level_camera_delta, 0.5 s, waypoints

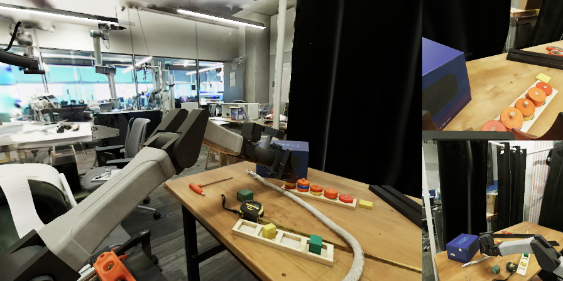R 259 279 667, 94 32 14, 15 -1 -99, 54. Camera 330, -1 21 98, 100 3 0

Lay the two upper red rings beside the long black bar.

R500506499499500501501
